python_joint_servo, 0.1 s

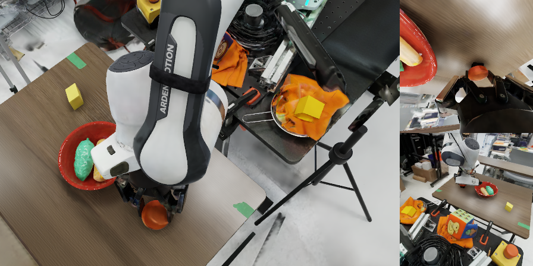R joints 17 45 4 -111 80 171 -92, 605 195 -13, 28 31 -91, -57 82 10, 58. Camera 639 383 686, -29 -33 -90, -73 68 -2
arm.servo_j([0.302, 0.782, 0.068, -1.940, 1.393, 2.988, -1.611])
arm.gripper.move(0.058)

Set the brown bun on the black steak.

arm.servo_j([0.302, 0.775, 0.068, -1.948, 1.393, 2.987, -1.611])
arm.gripper.move(0.018)
